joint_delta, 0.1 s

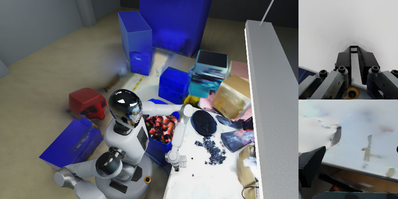R joints -119 72 71 135 26 -28 -32, 300 -337 179, 80 21 -57, 24 -97 -1, 98. L joints -15 -60 85 -110 -146 -22 -71, 372 92 11, 24 8 -97, 35 -94 1, 13. Camera 309 -410 1347, -26 64 -72, 93 38 0

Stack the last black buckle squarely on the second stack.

L499500501499500498501496
